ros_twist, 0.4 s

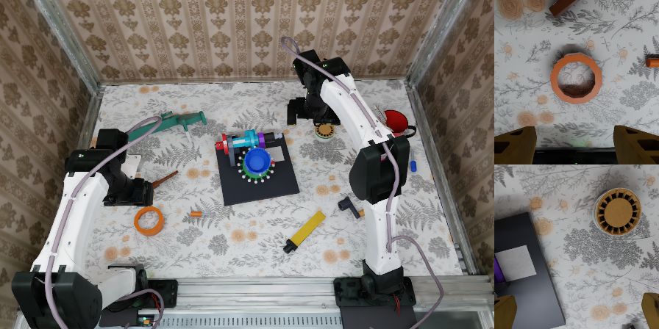R 437 -167 161, 20 -5 -98, -6 -100 4, 86. L 201 303 165, 14 1 -99, -1 -100 -1, 51. Camera -161 0 965, 50 2 -87, 0 -100 -2

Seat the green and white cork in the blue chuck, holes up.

right_twist: {linear: {x: 0.054, y: -0.073, z: -0.059}, angular: {x: 0.00, y: 0.07, z: 0.04}}
right_gripper: {position: 0.085}
left_twist: {linear: {x: 0.000, y: 0.000, z: 0.000}, angular: {x: 0.00, y: 0.00, z: 0.00}}
left_gripper: {position: 0.051}
